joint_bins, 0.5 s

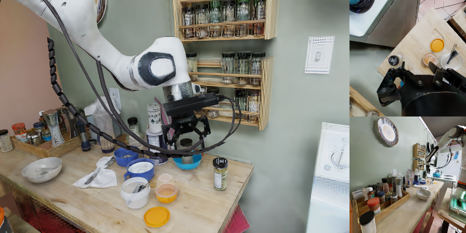R joints -7 8 -19 -127 -13 136 -61, 480 -274 163, -5 -19 -98, -70 71 -10, 78. Camera -81 -607 528, 77 53 -35, 54 -84 -7

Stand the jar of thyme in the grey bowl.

109 159 131 168 173 118 115 235
